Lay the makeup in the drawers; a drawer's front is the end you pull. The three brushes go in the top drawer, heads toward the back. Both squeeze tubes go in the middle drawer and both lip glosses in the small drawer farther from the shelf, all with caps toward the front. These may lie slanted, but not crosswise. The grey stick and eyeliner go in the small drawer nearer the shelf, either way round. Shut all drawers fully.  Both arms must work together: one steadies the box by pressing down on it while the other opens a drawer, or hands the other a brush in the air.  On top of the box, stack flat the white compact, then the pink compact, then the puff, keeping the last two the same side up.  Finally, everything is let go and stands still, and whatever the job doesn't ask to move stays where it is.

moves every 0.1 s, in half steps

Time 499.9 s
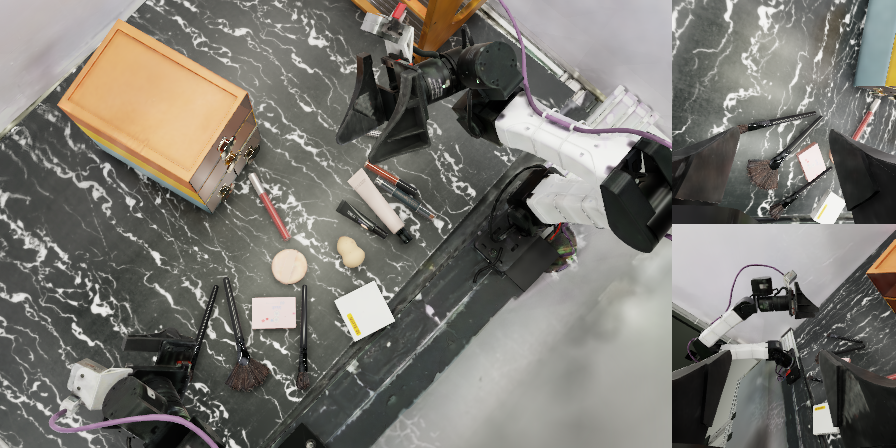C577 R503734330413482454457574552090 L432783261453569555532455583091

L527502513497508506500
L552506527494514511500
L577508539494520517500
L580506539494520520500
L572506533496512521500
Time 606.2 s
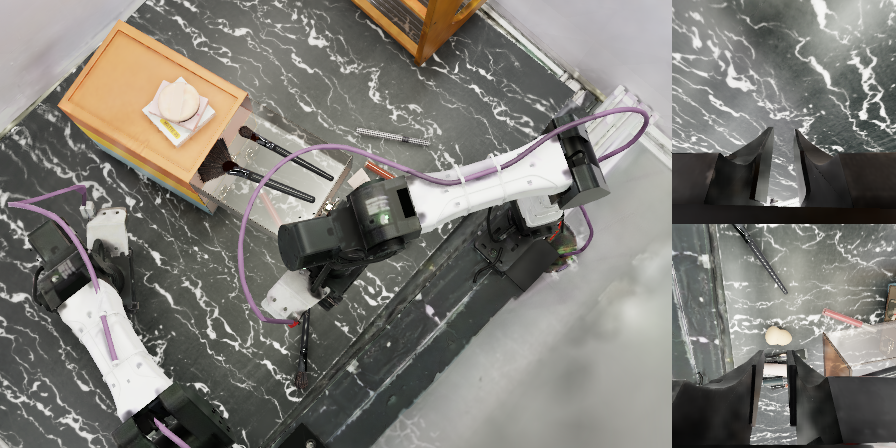C577 R495772290469590471421493561023 L415797282499599516600500509020

R491562431486446497500
R491558431486448497500
R491560431486448497500
R494554433486454497500
R488562431486452494500
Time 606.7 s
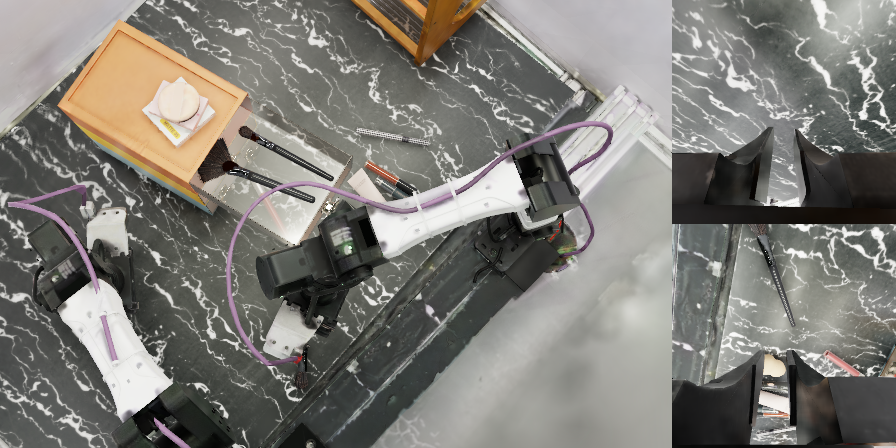C577 R491785281481591462408497539023 L415797282499599516600500509020

R484560432484452496500
R482550436483454497500
R482550439483458497500
R489542446483464500500
R491534450483470500500
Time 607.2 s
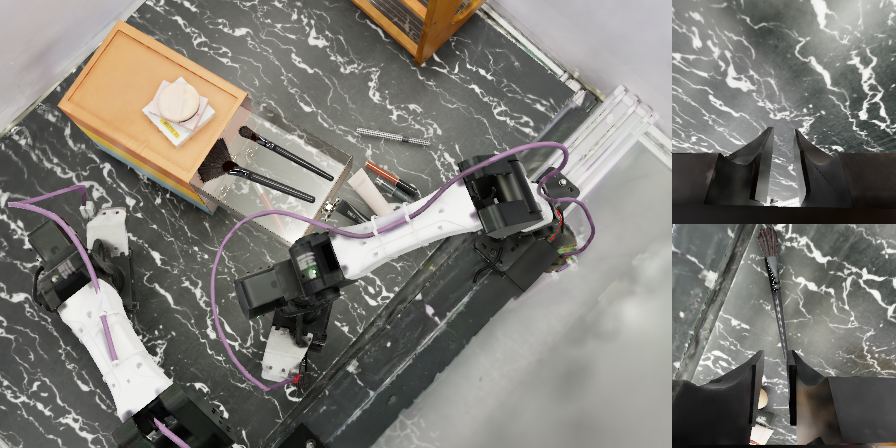C577 R486797275492590458402500519023 L415797282499599516600500509020

R496530453483474500500
R498524458484476498500
R502520462484482498500
R505514468486486500500
R509512472487490498500
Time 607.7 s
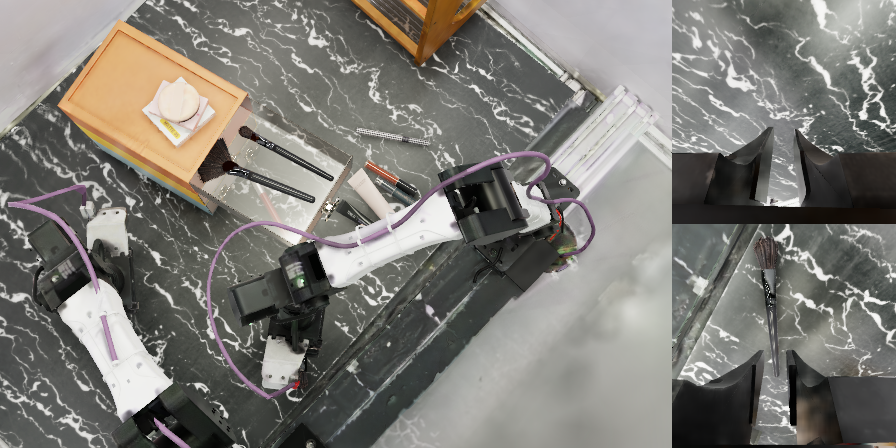C577 R484802273495589456401500511023 L415797282499599516600500509020

R513514473487492498500
R517522475489492494500
R523528478490492493500
R524526479490492490500
R529522481490492490500
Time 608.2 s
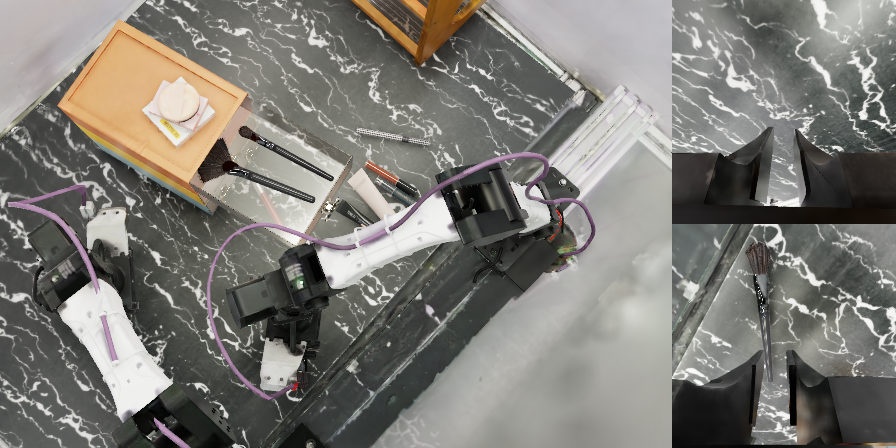C577 R482803272493589455401498511023 L415797282499599516600500509020

R527516482490494490500
R527512482489494491500
R529512481490494490500
R529512481490494490500
R526508483492494491500
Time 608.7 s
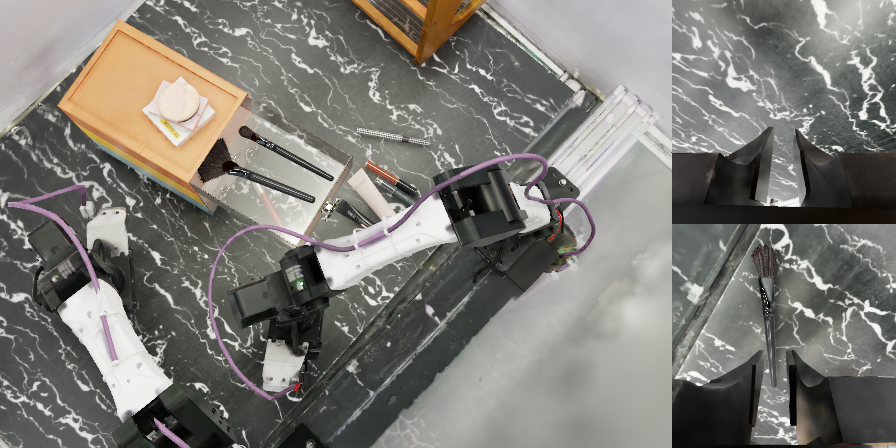C577 R484805271495588453400500510023 L415797282499599516600500509020

R517504486493496496500
R510500493494498497500
R503496497
R497494500
R496494501
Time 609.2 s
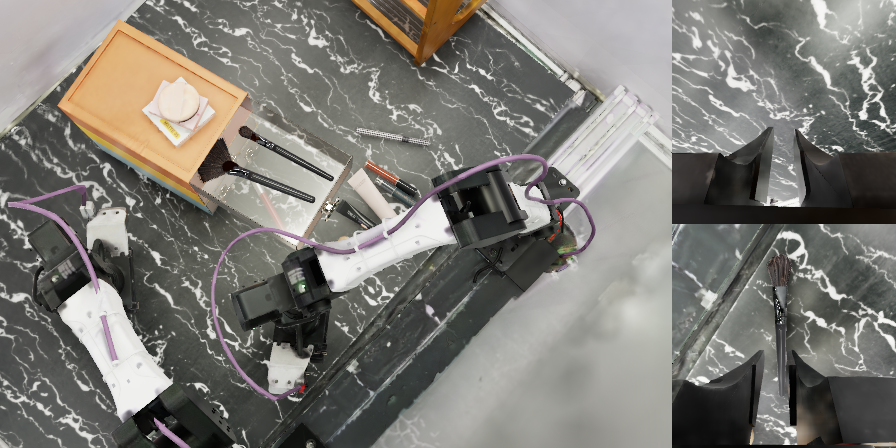C577 R486806269499587450400503508023 L415797282499599516600500509020

R496494501
R496494504
R497494503
R497494503
R497494503
R497496503
R497496503
R497496503
R497496503
R497496503
R497496503
R497496503
R497496503
R496502501501500501507
R497510500501500501507
R497514500501500501506
R497520500
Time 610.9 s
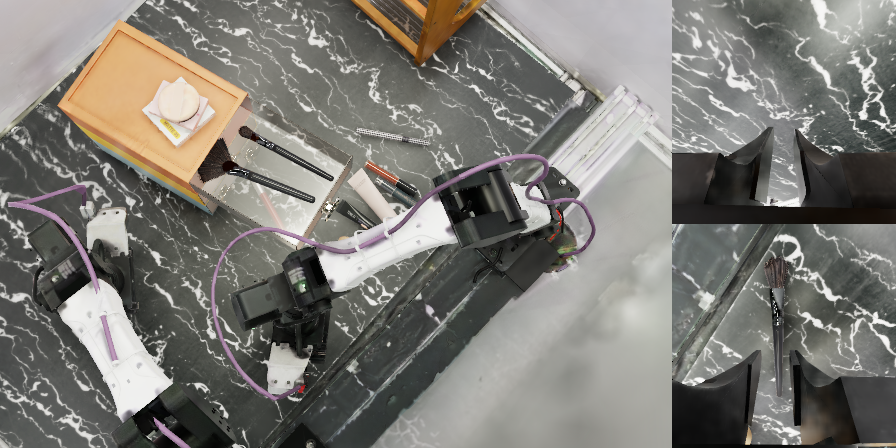C577 R486805269497586450400501508030 L415797282499599516600500509020

R501526501
R503526503
R503530503
R503532503
R503532503
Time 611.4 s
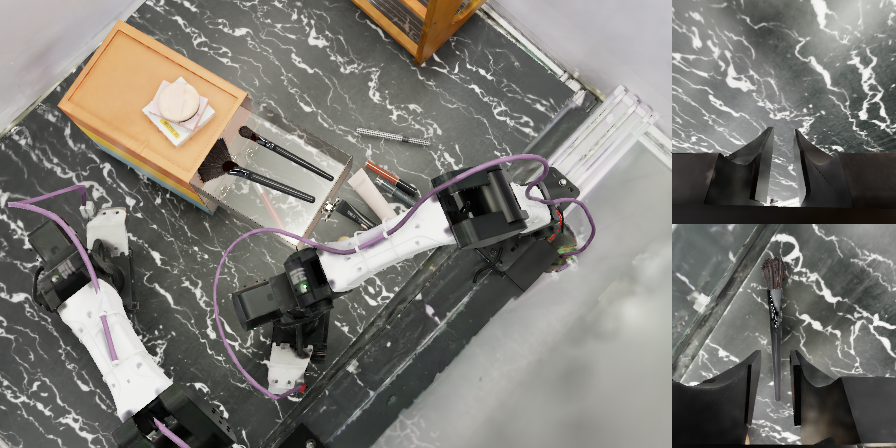C577 R485807269496586449400500508030 L415797282499599516600500509020

R504536501
R504538501
R506538503504500496500
R506542503506500494500
R506544503506500494500
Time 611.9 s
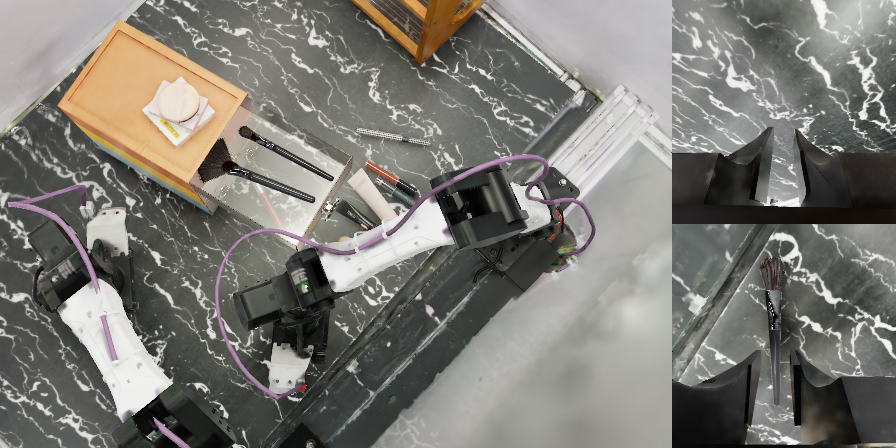C577 R485809269495586449400499508030 L415797282499599516600500509020

R506546503506500494500
R508552503504500493500
R510554504506500492500
R508554503506500492500
R508550503506500492500
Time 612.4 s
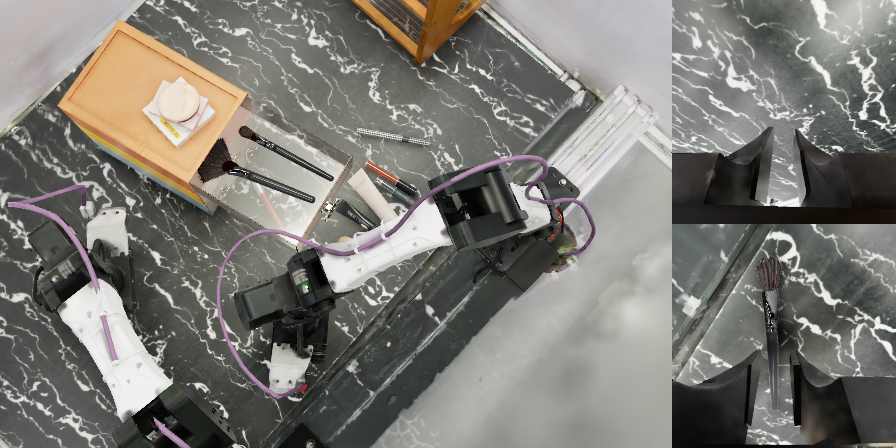C577 R484810268494586449400498508030 L415797282499599516600500509020

R510548504506500492500
R513546504506500492500
R513544504506500492500
R510542504506500492500
R510538504506500492500
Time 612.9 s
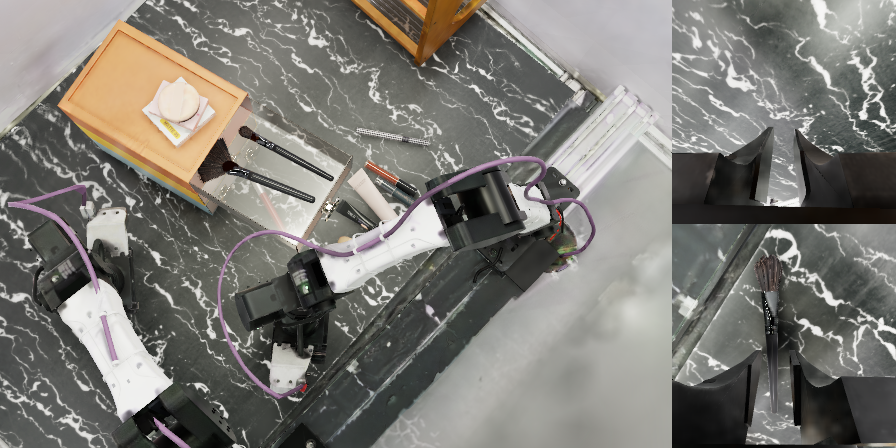C577 R485812269494586449400498508030 L415797282499599516600500509020

R510536504506500492500
R508526503504500493500
R500500500500500500500
hold
R500498500
R501496501
R501494501
R501494501
R504492501
R504490501
R504488501
R504486501
R506484503
R506482503
R506482503
R506482503500500500470
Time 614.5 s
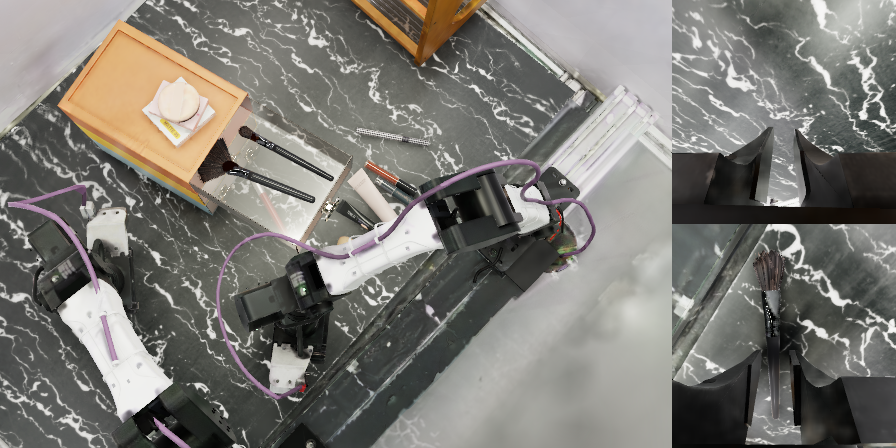C577 R485814269496586450400500508025 L415797282499599516600500509020

R506482503500500500470
R506482503500500500481
R506484503500500500491
R506484503500500500490
R504484501500500500490
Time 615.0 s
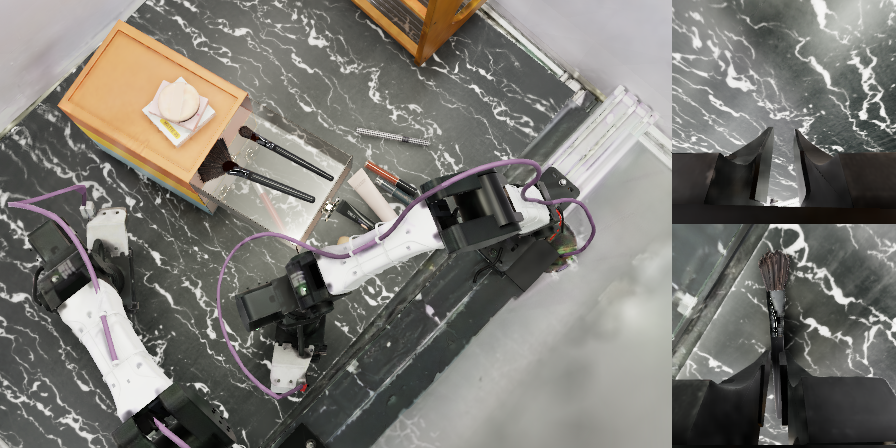C577 R486814269497587450400501508011 L415797282499599516600500509020

R500486500
R496488499
R494494497
R494496497
R494498497
R494498497
R494498497
R494498497
R494498497
R494498497
R494498497
R494498497
R494498497
R494498497
R494498497
R496498499
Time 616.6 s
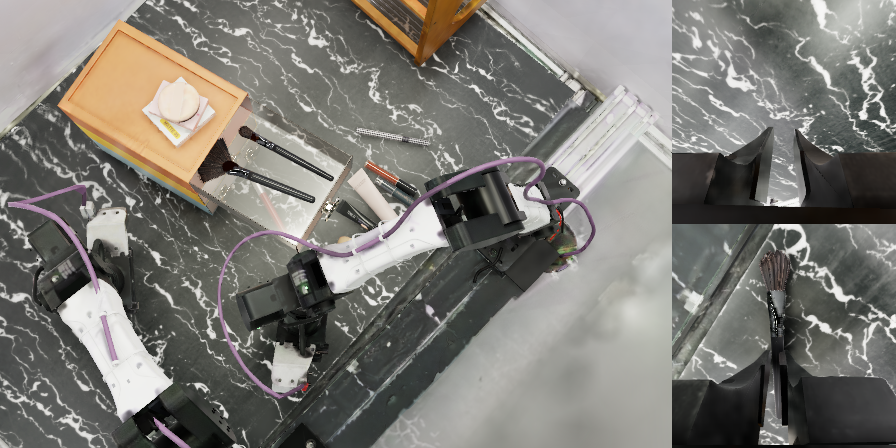C577 R486812269497587450400501508011 L415797282499599516600500509020

R496498499
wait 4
R501478501
R501454501
R501430501500500497490
R510414504503500494490
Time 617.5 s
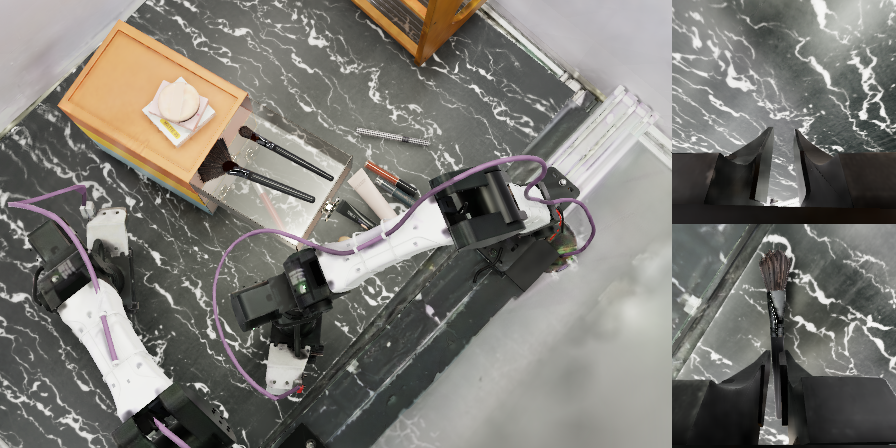C577 R483806268494586449400497508011 L415797282499599516600500509020

R518404513504508490490
R528402520503518486490
R535404530504532482490
R536406537503548480490
R532414544503558480490
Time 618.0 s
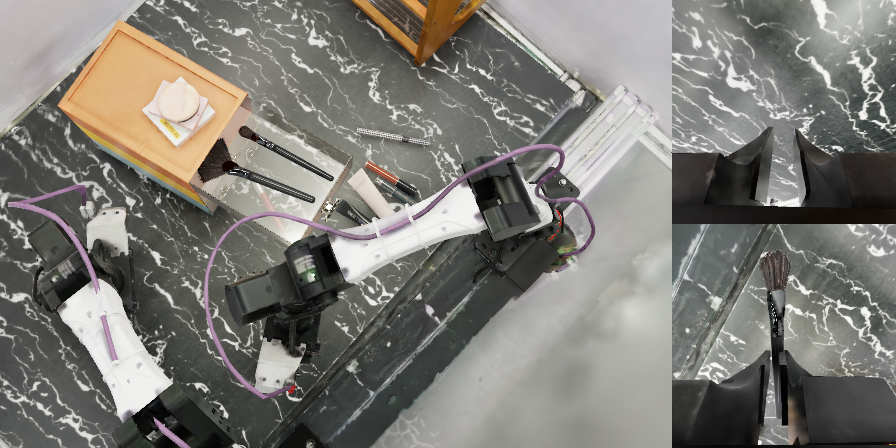C577 R483786269488585449402497519011 L415797282499599516600500509020

R531420546502562479490
R526428547500566480490
R524434547500566480490
R525440548500566483490
R522440551499568484490
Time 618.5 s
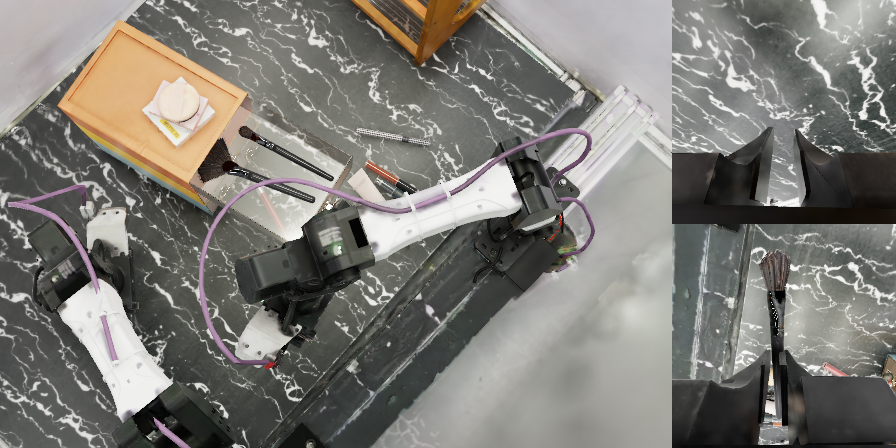C577 R485771275475586454414502551011 L415797282499599516600500509020

R521444553497568486490
R519446557497568486490
R516450560496568487490
R516454560496568487490
R516456562496566487490
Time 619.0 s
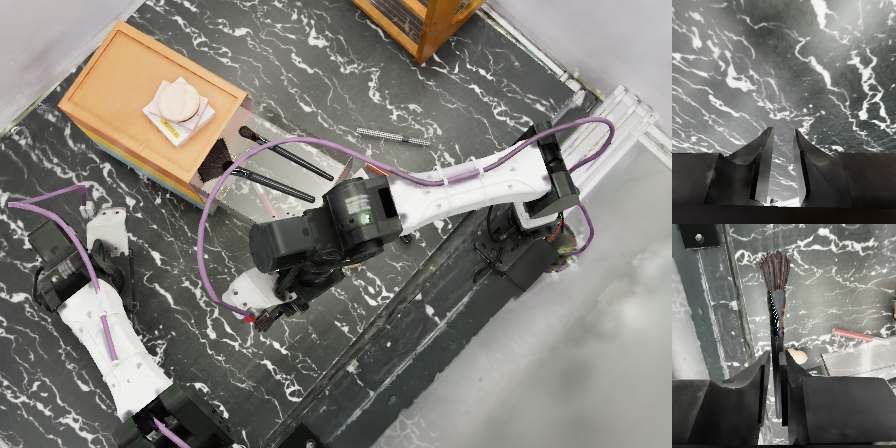C577 R487760284463585463438507578011 L415797282499599516600500509020

R515458561496566487490
R511460565496566490490
R509466569496568490490
R506474575496568490490
R502478579496568493490
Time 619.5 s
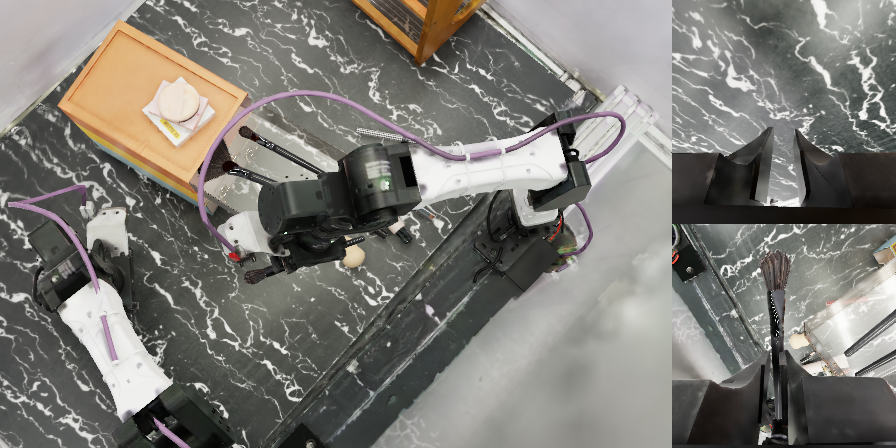C577 R487752295454585475470511595011 L415797282499599516600500509020

R495486583494566494490
R491494588496566496490
R485498588494564497490
R481500589494564500490
R478500589494564503490
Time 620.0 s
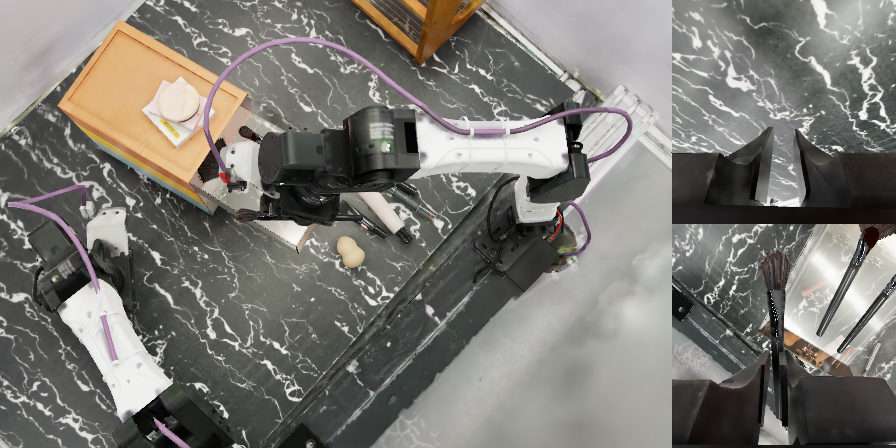C577 R484750310449585490505515599011 L415797282499599516600500509020

R475500589494564506490
R469502589493564507490
R466506589493564507490
R467522580492558497490
R465536570489552489490
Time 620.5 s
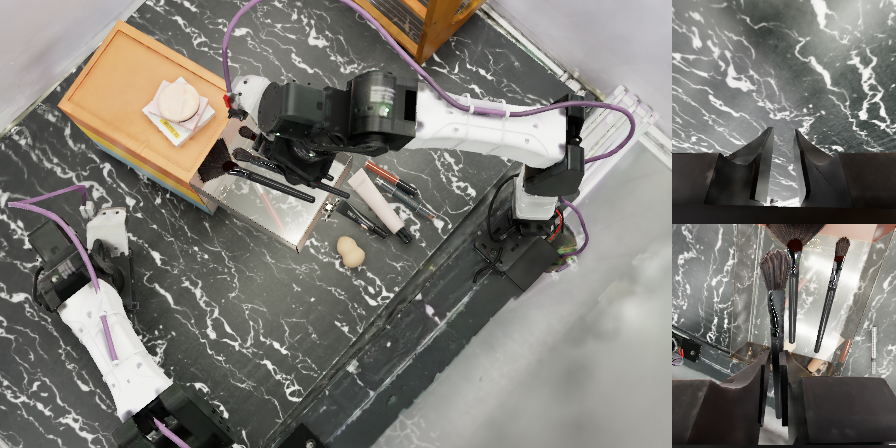C577 R481749325445584504538520590011 L415797282499599516600500509020

R467554549485536476490
R476572532482524464490
R490582518479512453490
R501582507475506449490
R497564508479504459490
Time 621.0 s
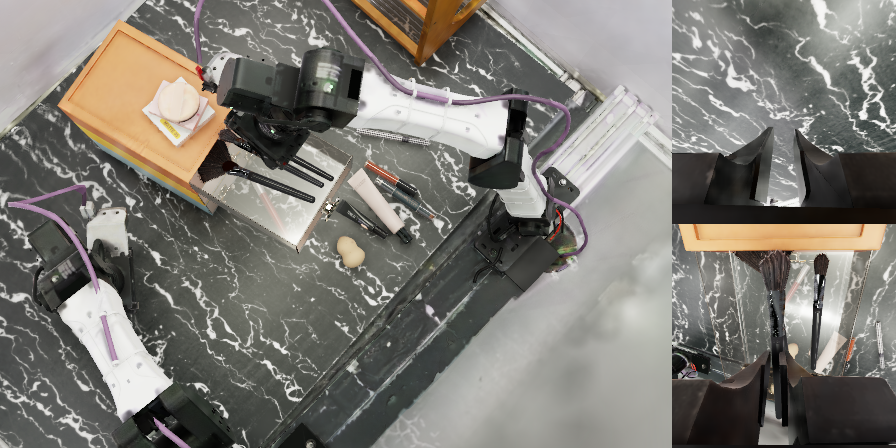C577 R474757331458591502551521584011 L415797282499599516600500509020

R496554510483504466490
R497548511492504483490
R498548513500504494490
R501554513507504507490
R496538510511502520490
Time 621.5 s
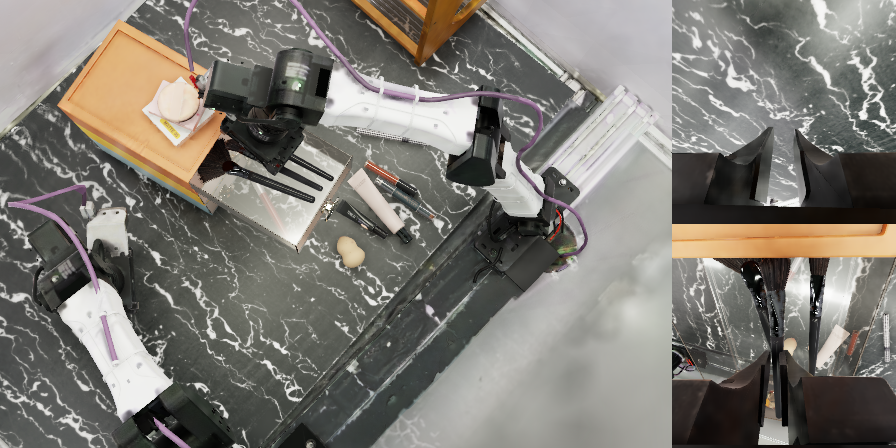C577 R475767332469595498554520582011 L415797282499599516600500509020

R486518514515502530490
R474502514515504530490
R470508512515502527490
R474522511514502520490
R483534508513502516490
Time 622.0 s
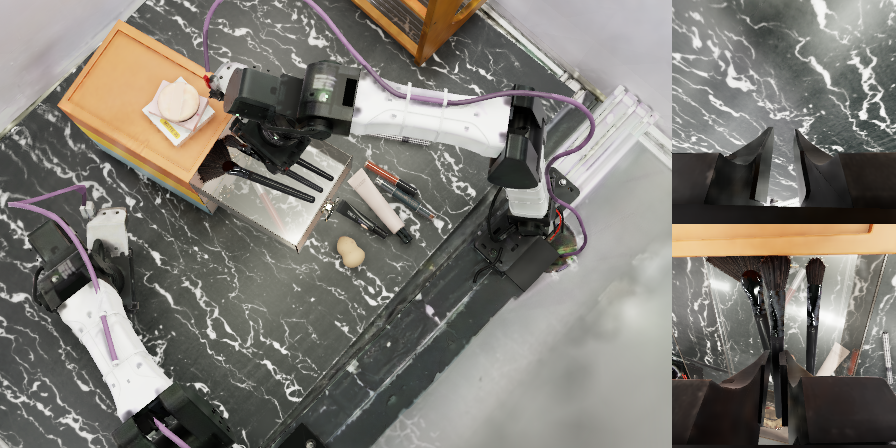C577 R474769333455589504551522583011 L415797282499599516600500509020

R487530507514502517490
R487518507513502516490
R487508507511502511490
R484502507508502509490
R490508507507502504490
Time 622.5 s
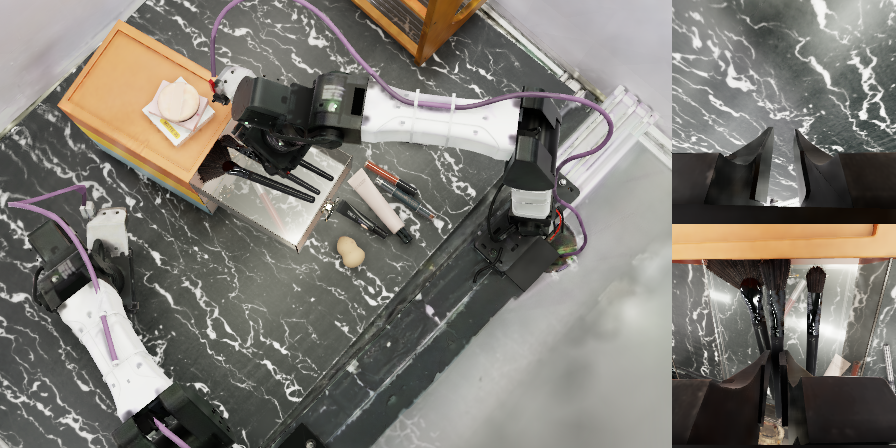C577 R472770333449586507550523584011 L415797282499599516600500509020

R496510504
R499512504
R500512503
R503508503
hold
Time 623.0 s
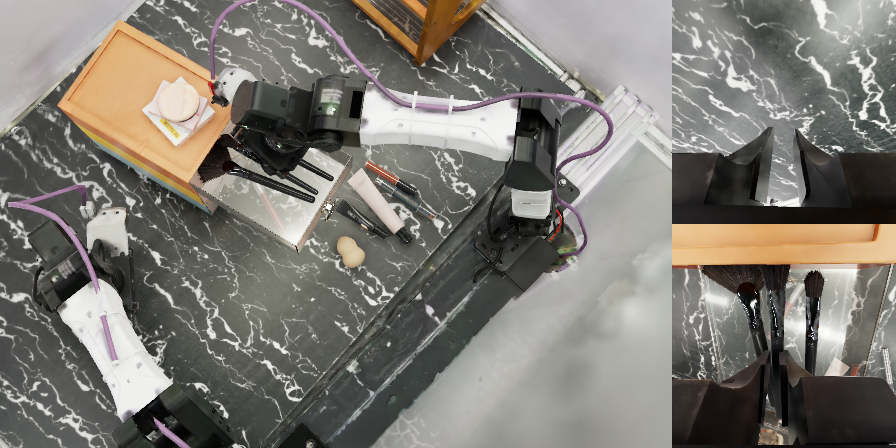C577 R472772334449586509550521584011 L415797282499599516600500509020

hold
hold
hold
hold
hold
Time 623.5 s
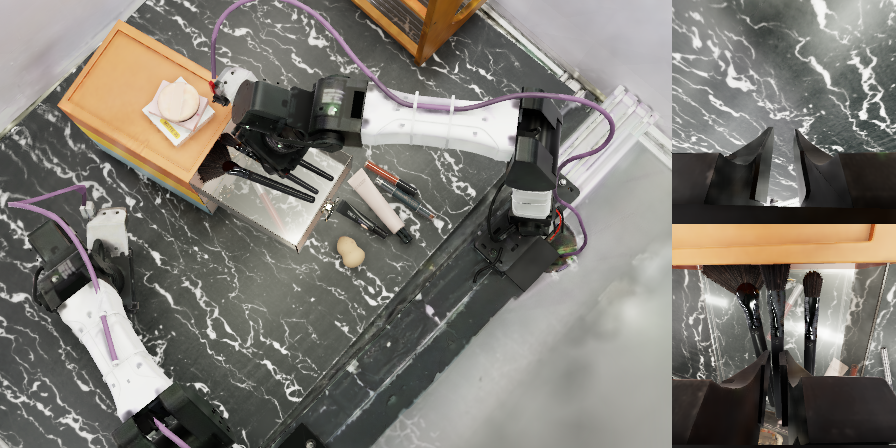C577 R472772334449585510550521584011 L415797282499599516600500509020

hold
hold
R501502499499500499514
R501502499499500499509
R501502499499500499508
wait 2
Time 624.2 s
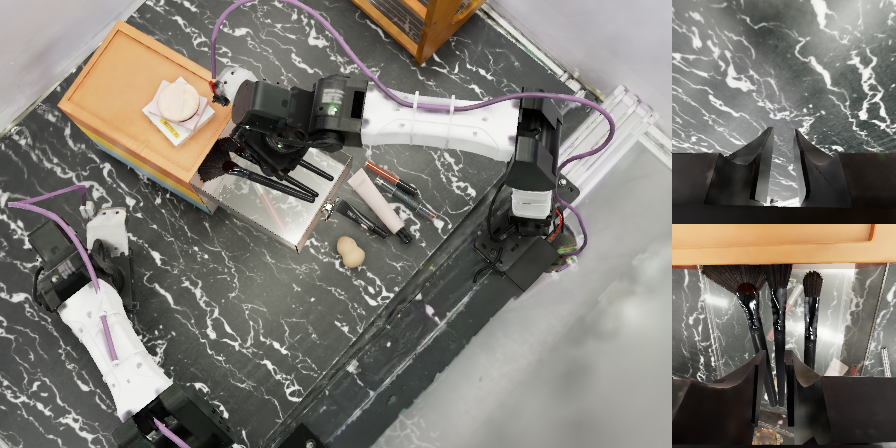C577 R472772334449585510550521584020 L415797282499599516600500509020

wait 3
R504478499
R509456497
R510432496
R510416496
R518422490
R528436486500502492500
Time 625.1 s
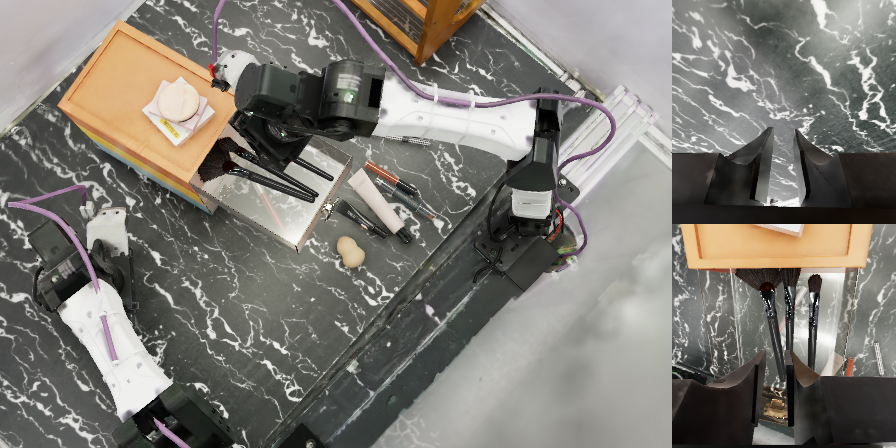C577 R473756333444582510549523584020 L415797282499599516600500509020

R544458468506504486500
R556474451509506483500
R554492455510508482500
R563490455513512487500
R568480461517516495500
